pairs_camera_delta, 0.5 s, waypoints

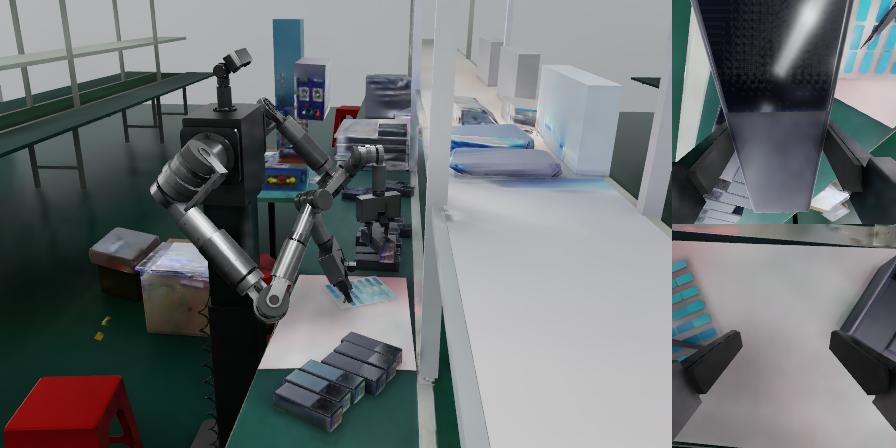R 37 197 1755, 42 86 30, -3 34 -94, 72. L 146 49 2110, 1 94 34, -92 14 -36, 53. Camera 903, 0 -94 -34

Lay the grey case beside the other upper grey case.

R: position x=-1 y=+0 z=+1 rotation rx=+0.2 ry=+0.0 rz=+0.1 grip=-1 | L: position x=-31 y=-26 z=+77 rotation rx=+0.8 ry=+27.2 rz=+10.2 grip=-14
